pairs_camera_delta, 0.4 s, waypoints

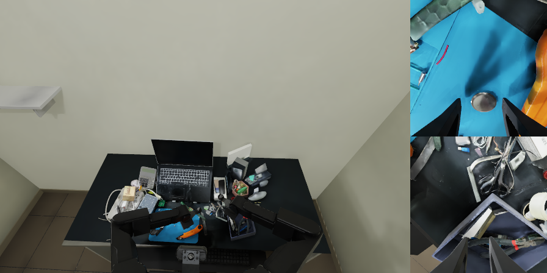R 145 440 1110, -12 60 79, 64 -56 52, 22. L -115 538 1198, 2 69 72, 49 62 -61, 43. Camera 1257, -2 -69 -72

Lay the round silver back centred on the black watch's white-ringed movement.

R: position x=+0 y=+0 z=+0 rotation rx=+0.2 ry=+0.0 rz=+0.0 grip=+1 | L: position x=-1 y=+7 z=+3 rotation rx=+0.0 ry=+0.3 rz=-0.3 grip=+1
